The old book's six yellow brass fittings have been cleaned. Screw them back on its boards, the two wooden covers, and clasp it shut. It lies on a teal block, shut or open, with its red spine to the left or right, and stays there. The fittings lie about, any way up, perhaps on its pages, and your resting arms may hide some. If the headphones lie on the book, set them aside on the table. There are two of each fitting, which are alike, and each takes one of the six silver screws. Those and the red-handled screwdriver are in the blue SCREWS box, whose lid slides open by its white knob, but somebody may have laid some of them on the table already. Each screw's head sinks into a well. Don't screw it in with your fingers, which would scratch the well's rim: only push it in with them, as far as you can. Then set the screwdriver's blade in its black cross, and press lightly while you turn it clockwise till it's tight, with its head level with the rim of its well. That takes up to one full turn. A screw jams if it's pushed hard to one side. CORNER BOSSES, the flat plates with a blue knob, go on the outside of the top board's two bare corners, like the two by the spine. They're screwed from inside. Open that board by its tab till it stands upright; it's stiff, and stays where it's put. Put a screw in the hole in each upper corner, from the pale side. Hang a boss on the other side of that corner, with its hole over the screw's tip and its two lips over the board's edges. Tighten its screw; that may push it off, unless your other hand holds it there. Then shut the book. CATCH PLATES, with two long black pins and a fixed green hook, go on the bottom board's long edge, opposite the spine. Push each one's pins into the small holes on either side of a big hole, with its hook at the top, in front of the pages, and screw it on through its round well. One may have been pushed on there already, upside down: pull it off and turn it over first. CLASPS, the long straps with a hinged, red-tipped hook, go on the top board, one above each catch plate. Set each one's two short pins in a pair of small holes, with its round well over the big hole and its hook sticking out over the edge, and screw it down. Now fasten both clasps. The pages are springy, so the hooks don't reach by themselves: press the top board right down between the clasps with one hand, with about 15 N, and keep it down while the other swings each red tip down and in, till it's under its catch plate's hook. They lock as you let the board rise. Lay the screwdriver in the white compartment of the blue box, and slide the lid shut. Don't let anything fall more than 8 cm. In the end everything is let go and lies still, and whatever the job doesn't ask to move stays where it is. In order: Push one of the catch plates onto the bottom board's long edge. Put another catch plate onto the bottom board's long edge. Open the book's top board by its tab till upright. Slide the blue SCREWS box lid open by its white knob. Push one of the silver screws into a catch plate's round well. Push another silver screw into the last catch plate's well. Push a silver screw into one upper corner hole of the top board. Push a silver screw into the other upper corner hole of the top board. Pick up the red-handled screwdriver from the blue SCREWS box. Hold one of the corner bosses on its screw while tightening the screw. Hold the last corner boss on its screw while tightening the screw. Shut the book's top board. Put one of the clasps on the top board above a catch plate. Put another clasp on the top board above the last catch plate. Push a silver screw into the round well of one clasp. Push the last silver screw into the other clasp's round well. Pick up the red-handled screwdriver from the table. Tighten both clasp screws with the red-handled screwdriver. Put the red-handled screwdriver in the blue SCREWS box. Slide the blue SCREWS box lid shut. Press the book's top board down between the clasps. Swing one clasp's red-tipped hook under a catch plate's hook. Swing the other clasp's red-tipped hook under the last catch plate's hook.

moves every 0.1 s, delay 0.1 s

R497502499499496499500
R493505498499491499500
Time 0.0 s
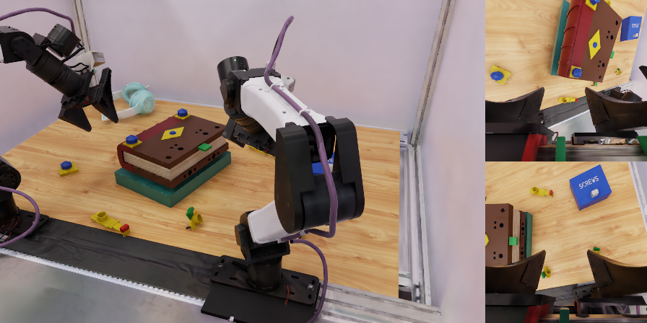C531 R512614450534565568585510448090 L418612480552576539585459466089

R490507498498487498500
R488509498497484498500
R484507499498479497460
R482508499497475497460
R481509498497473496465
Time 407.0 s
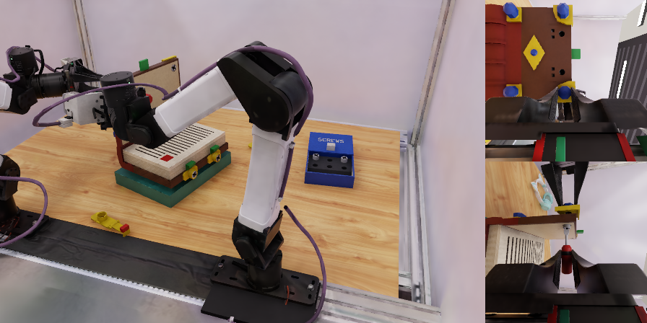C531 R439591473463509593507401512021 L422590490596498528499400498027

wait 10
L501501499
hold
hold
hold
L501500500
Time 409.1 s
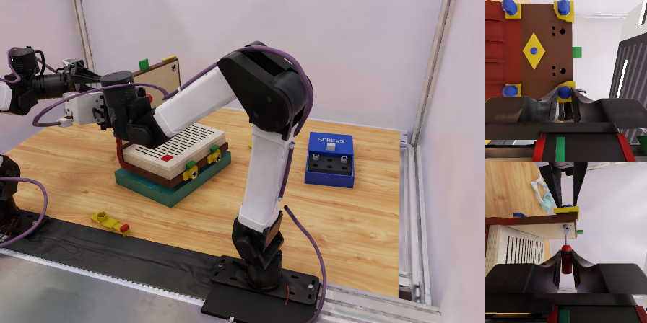C531 R439591473463509593507401512021 L423591489596498527499400498027

L502500500
hold
hold
L501500499499500500490
hold
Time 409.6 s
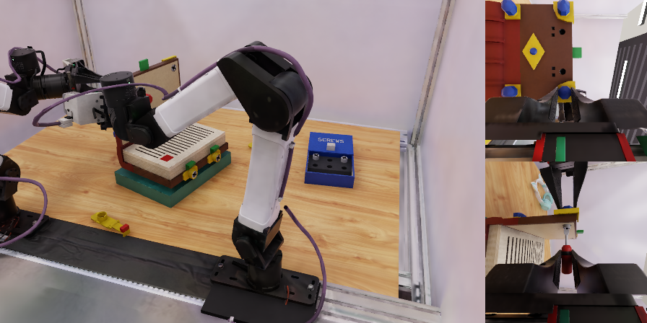C531 R439591473463509593507401512021 L424591489596498527499400498027

hold
L501501499
L502501499
L501501499
hold
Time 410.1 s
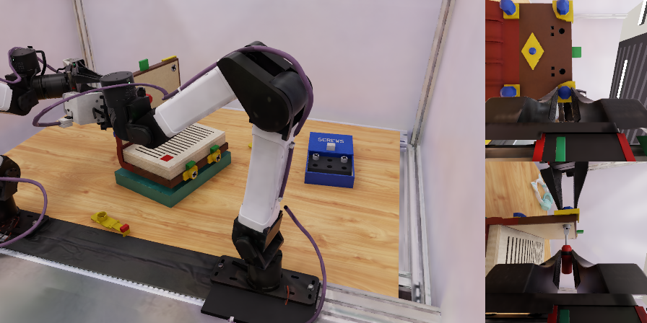C531 R439591473463509593507401512021 L424591489596498527498400498027

hold
hold
hold
hold
hold
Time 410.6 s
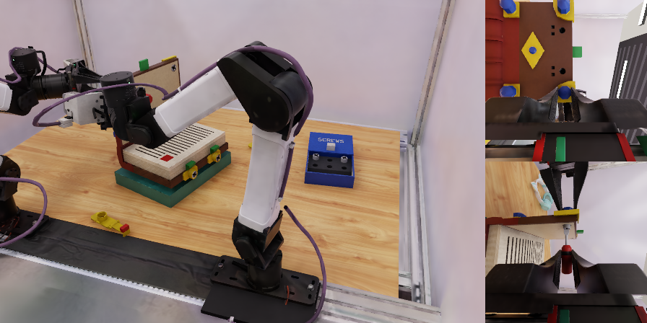C531 R439591473463509593507401512021 L424591489596498527499400499027

hold
L501501500
L503501500
L503501500
L503500500
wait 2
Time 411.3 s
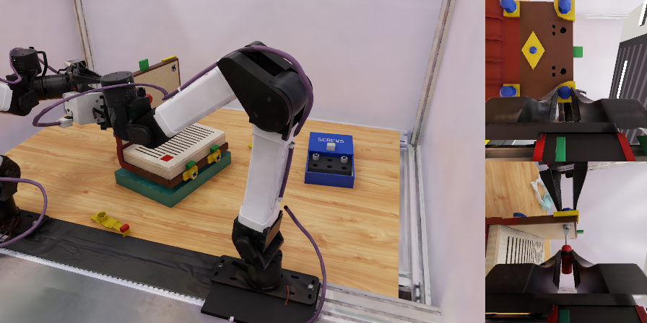C531 R439591473463509593507401512021 L425591489596498527499400499027

hold
hold
hold
hold
hold
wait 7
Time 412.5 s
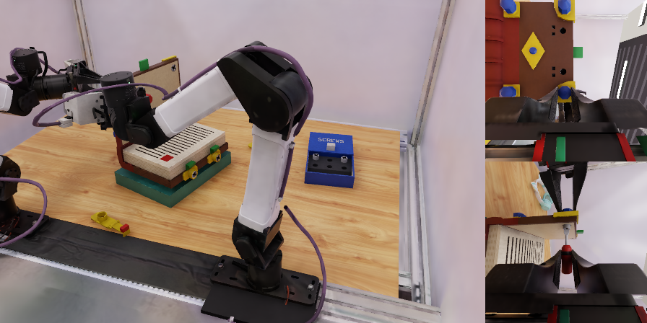C531 R439591473463508593507401512021 L425591489596498527499400499027

hold
R499501500
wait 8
R499501501
hold
R499501501
R498501502
R498502502
R498502503
R497500503
R496499504
R495498504
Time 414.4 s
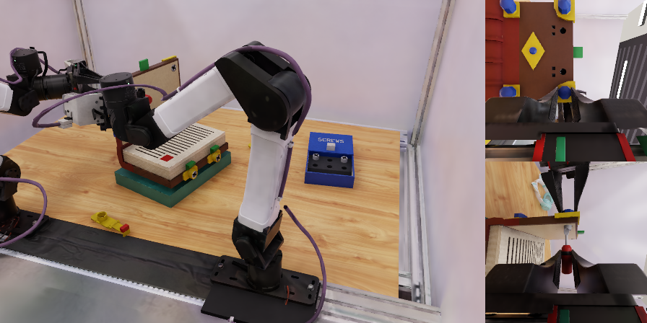C531 R438592473463509593507401512021 L425591489596498527499400499027

R494498505
R493498506
R493498506
R493498506
R493498506
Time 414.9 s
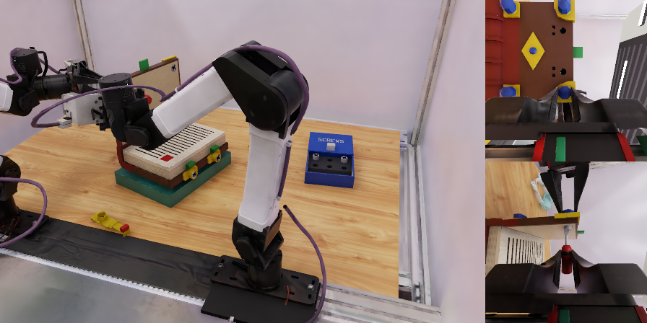C531 R438592473465508593507401511021 L425591489596498527499400499027

R493498505
R493498506
R493498505
R493498505
R493498505
R493498505
R496500502
R499501499
R501503497
R503504495500499499490
R505505493
R507501493499500499490
R509492494
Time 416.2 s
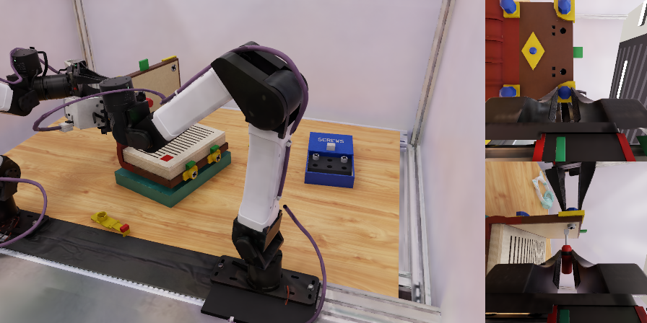C531 R439595473465510593505401512021 L425591489596498527499400499027

R507488496
R506491496
R504496498
R502500498
R502499498
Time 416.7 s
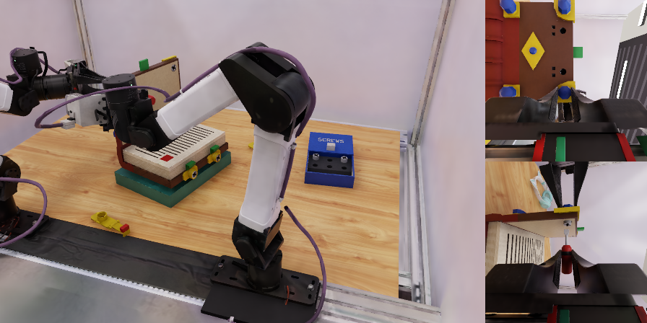C531 R440592472465508593507401511021 L425591489596498527499400499027

R502499498
R502498498
R502497499
R501498499
hold
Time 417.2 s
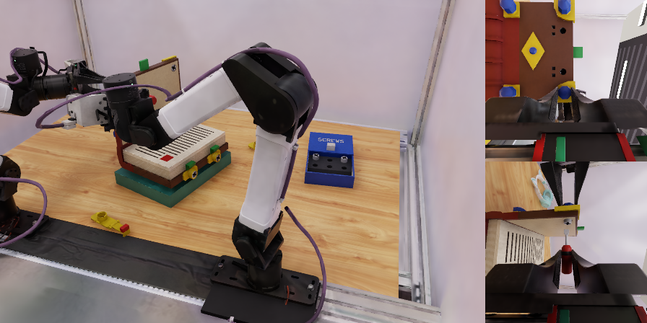C531 R441592472465509593506401512021 L425591489596498527499400499027

hold
hold
R498495502499500504490
R497489503498501507490
R497489503496500507490
R495488503496499508490
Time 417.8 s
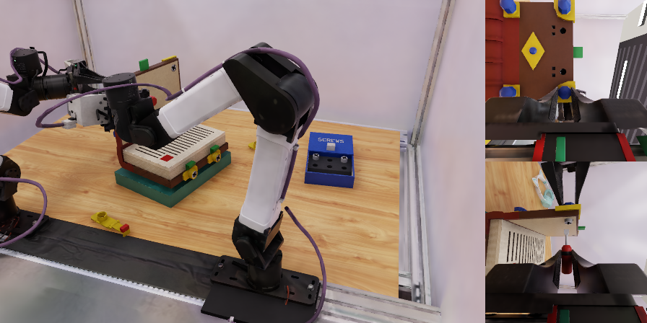C531 R441591472465510593508401514021 L425591489596498527499400499027

R496490502495499507490
R497494501495499506490
R497497502495500504490
R498500502497500502490
R498502503498501501490
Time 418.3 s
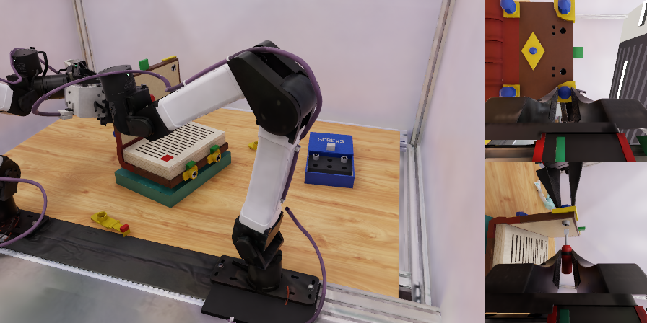C531 R440591472465514593512403519021 L425591489596498527499400499027

R498501503
R497500503
R496500503
R496500504
R495500504
R495500504
R495499504
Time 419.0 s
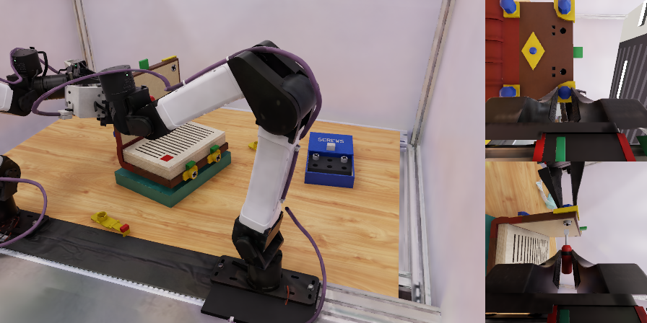C531 R440591472465515592512403520021 L425591489596498527499400499027

R495498504
R495497504
R496498504
R497500503
R497500503
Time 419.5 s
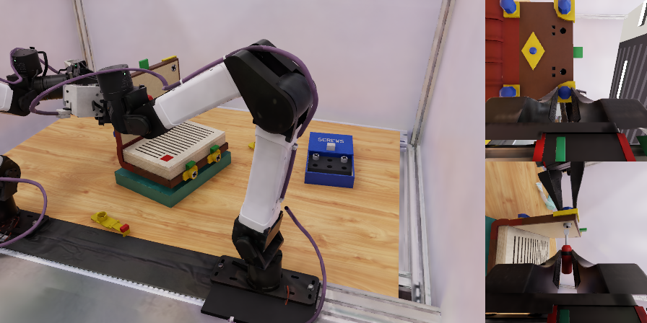C531 R439591472465515592512403520021 L425591489596498527499400499027

R497499503
R498498503
R499498503
R500499502
hold
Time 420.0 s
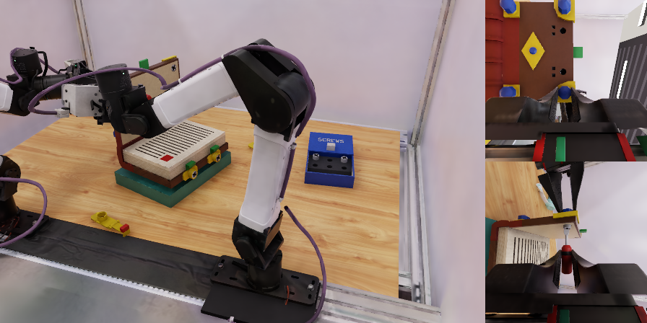C531 R439591473465515592513403520021 L425591489596498527499400499027

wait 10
R500500501
hold
hold
hold
hold
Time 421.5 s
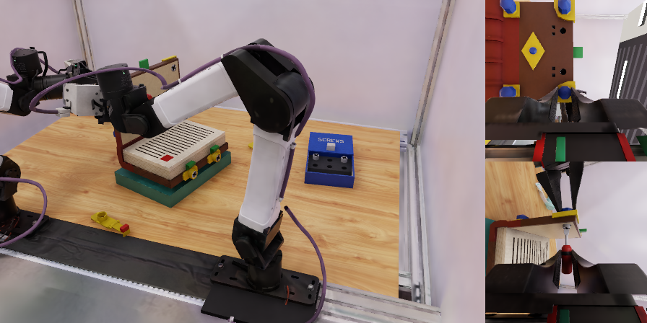C531 R439591473465514593513403520021 L425591489596498527499400499027

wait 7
R499500501
hold
hold
R499500501
hold
hold
R497499501
R495498502
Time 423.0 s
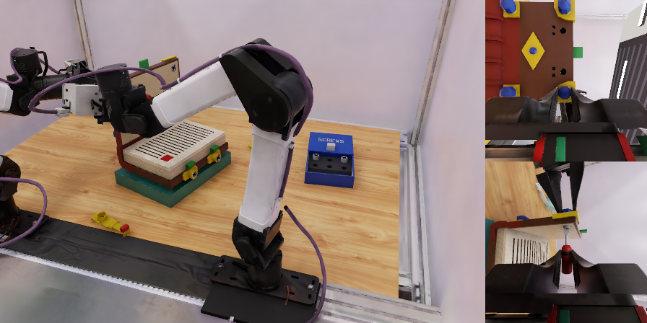C531 R438591474465514593513403520021 L425591489596498527499400499027

R494498503
R495500502
R495500503
R494501504
R495501503
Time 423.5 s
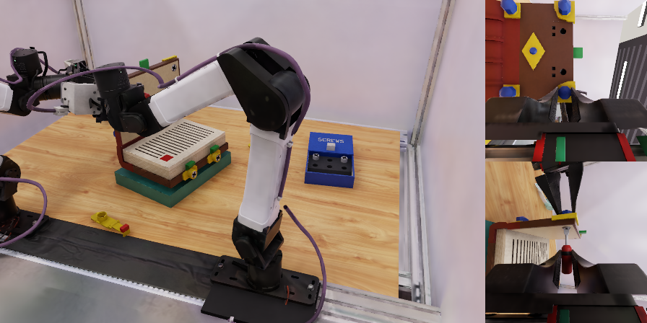C531 R438591474466514593513403520021 L425591489596498528499400499027

R495501502 L500500498
R495501502 L500500497
R495501502 L500500497
R495501502 L500500497
R495501502 L500500497
R495501502 L500500497
R495501502 L500500497
R498502499 L500500497
R500503497 L500500497
R502504495 L500500497
R504504493 L500500497
R505505492 L500500497
R507503491 L500500497
R509502491500500500490 L500500497
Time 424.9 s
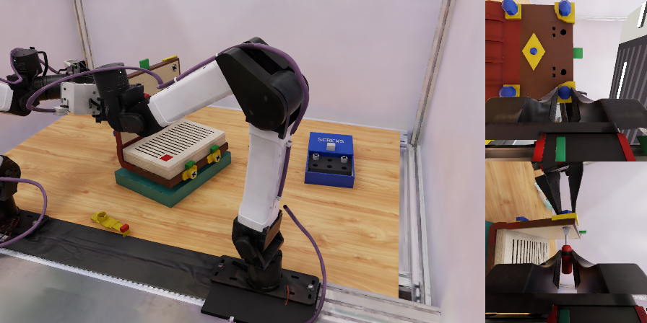C531 R438591474466514593513403520021 L425591489596498529499400499027

R508501492 L500500498
R507503493
R506506494
R505507493
R505506493
R505506494
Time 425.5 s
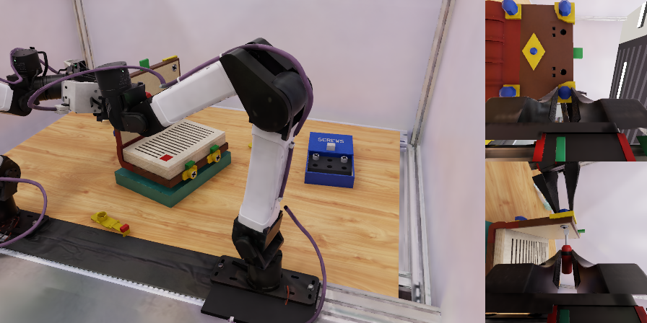C531 R439590474466513593514403519021 L425591489596498529499400499027

R505505495
R504502497
R502501498
hold
hold
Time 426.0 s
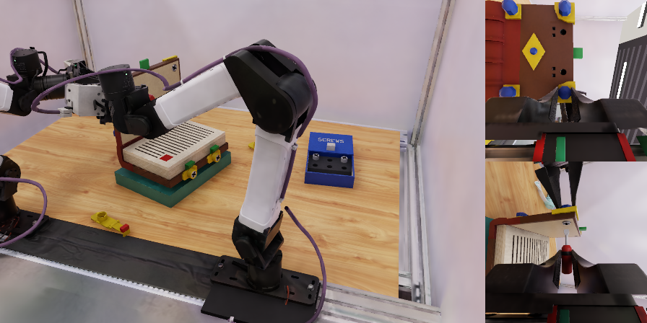C531 R440591473466514593514403519021 L425591489596498529499400499027

hold
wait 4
R497499500501499499490
R494498500
R493498501501499498490
R496499503
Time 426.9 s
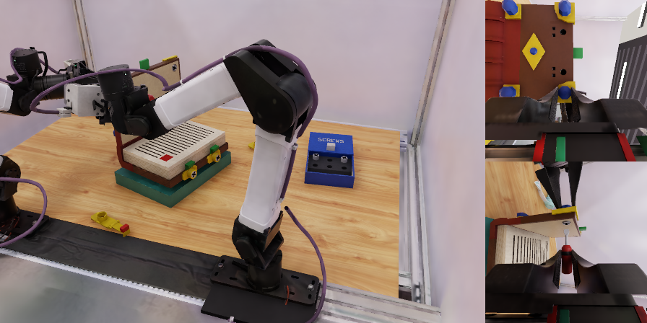C531 R440591472466514593514403519021 L425591489596498529499400499027

R499500506501501498490
R499501506
R498500506
R496501505
R496500506
R496500506
R496498506
R495498506
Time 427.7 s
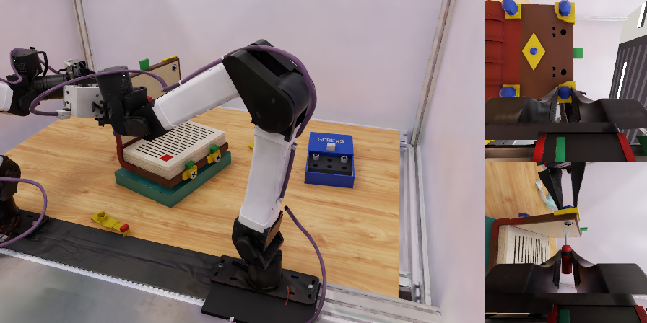C531 R439592472466514593513403520021 L425591489596498529499400499027

R495497506
R495497506
R494495506
R494495506
R495494506
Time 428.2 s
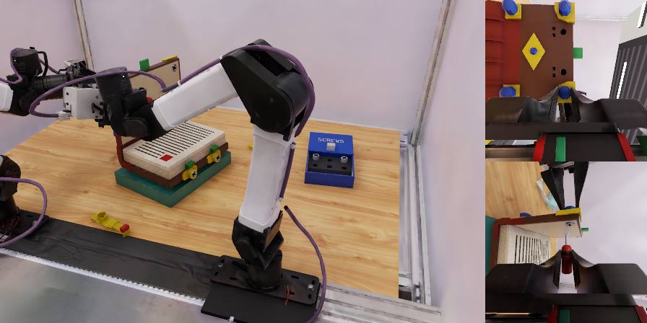C531 R439593473466515593512403520021 L425591489596498529499400499027

R495493506
R495493506
R495492506
R496493505
R498494503
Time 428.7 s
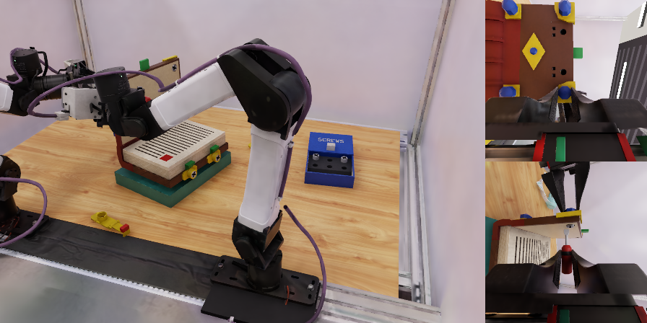C531 R438593473466515593512403520021 L425591489596498529499400499027

R500496502
R501498502
hold
hold
hold
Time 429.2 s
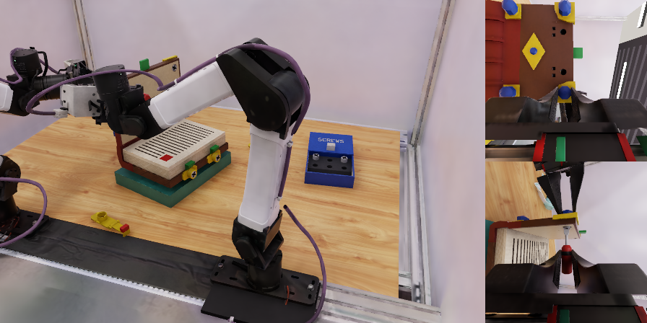C531 R438591474466513593512402518021 L425591489596498529499400499027

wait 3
R499500500
R499501501
R499501501
R499501501
R498500501
R498500501
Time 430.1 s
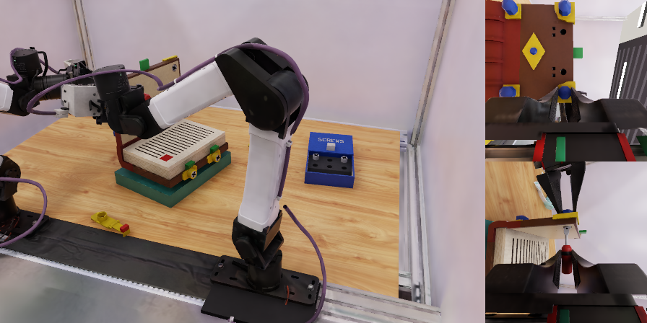C531 R438591474466514593512402519021 L425591489596498529499400499027

R497499502
R495499502
R495499503
R494499504
R495499503
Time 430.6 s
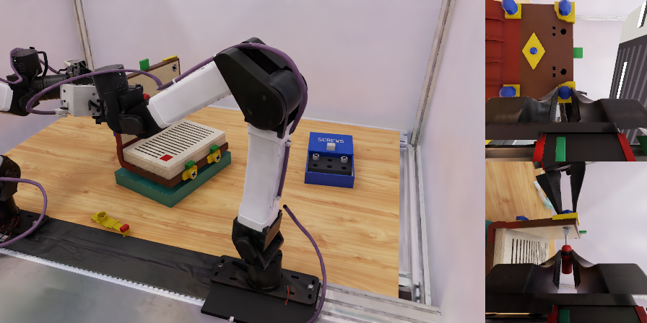C531 R438591474467514593512402518021 L425591489596498528499400499027

R495499503
R495499503
R495499503
R495499503
R495499503
R495499503
R495499503
R498501500
R501503497500499500490
R503504495500499499490
R504505493
R505506492
R508503493
R511500494500499502490
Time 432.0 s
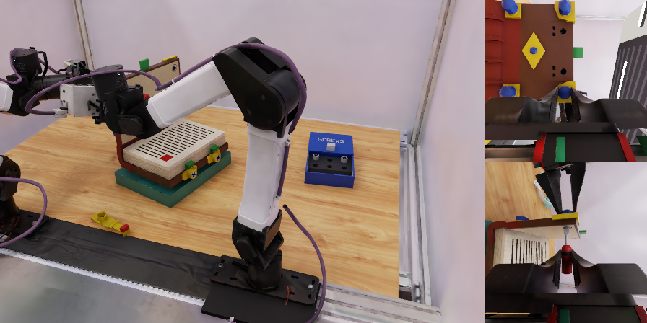C531 R438592474468514594512402518021 L425591489596498528499400499027

R510499494
R508500495
R505504496
R504506496
R504506496
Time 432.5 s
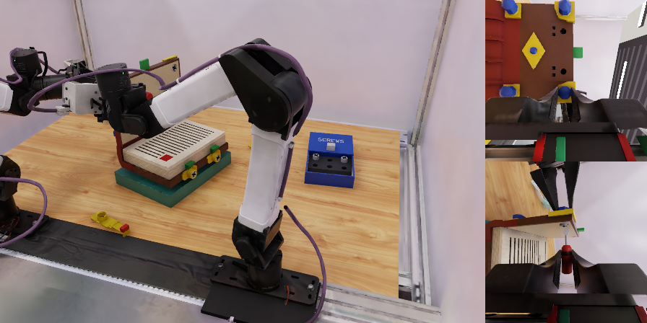C531 R439590474467512594514402517021 L425591489596498528499400499027

R504506496
R504505496
R503501497
R501500498
hold
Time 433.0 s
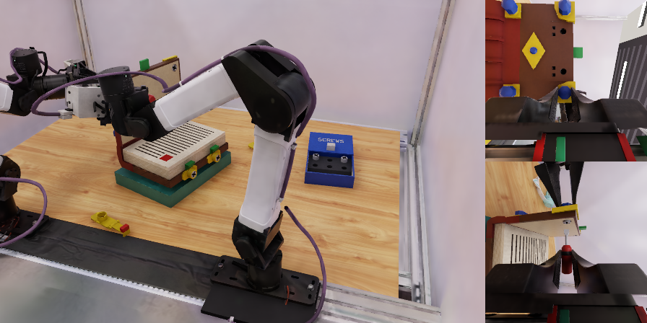C531 R441591473467513594513402518021 L425591489596498528499400499027

hold
R499502500
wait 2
R498497501498500501490
R496493502496499502490
R495496502496499502490
R495497503497500501490
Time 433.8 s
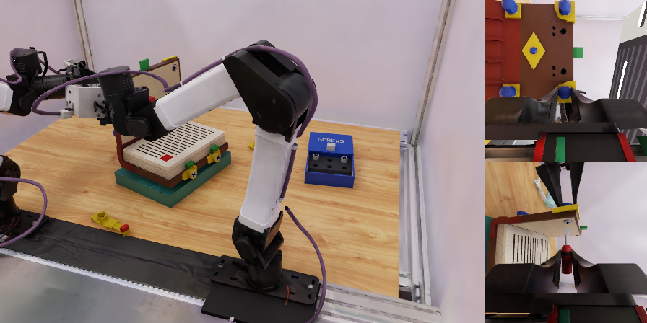C531 R440592473466515593514403521021 L425591489596498528499400499027

R496498504
R497498504
R496497504
R496497504
R495497505
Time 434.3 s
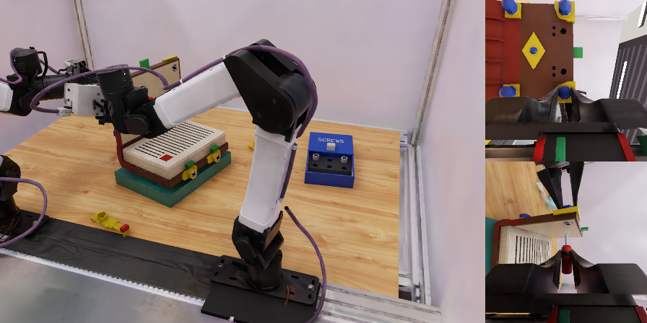C531 R440592473465515593515404522021 L425591489596498528499400499027

R495497505
R495497505
R495497505
R495496505
R495496505
R495496505
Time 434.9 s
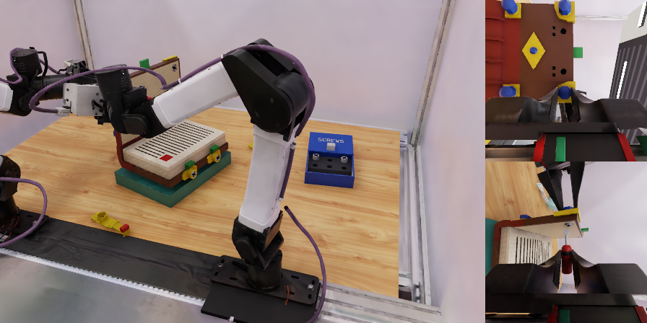C531 R439592473465515593515404522021 L425591489596498528499400499027

R496497505
R496497505
R497497504
R497497504
R497497504
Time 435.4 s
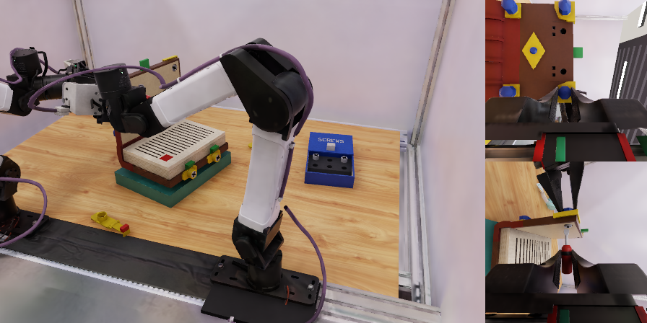C531 R438591474466515593515404522021 L425591489596498528499400499027

R499499502
hold
hold
hold
hold
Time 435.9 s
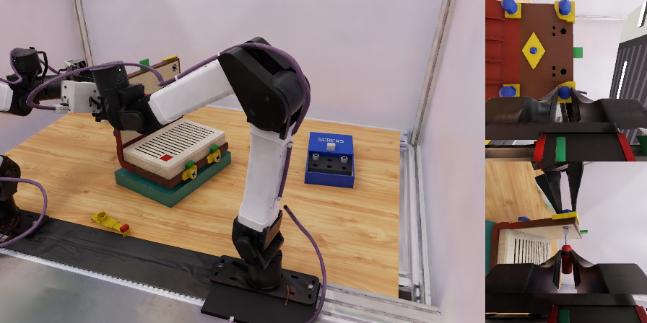C531 R438591474466516593515404522021 L425591489596498528499400499027

hold
hold
hold
hold
hold
hold
R500499500
R500500501
R500500501
R501500501
R501500501
R501499501
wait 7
R499500500
hold
R499499501
R498499501
R497499502
R496498503
R494499503
R494500504
R494500503
R495500503
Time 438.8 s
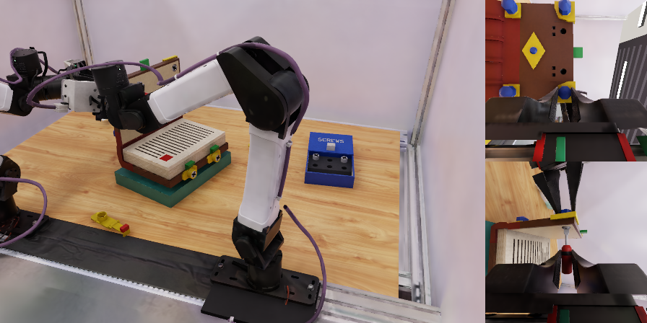C531 R438591475467516593515404522021 L425591489596498528499400499027

R494500502
R494500502
R494500502
R494500502
R494499501
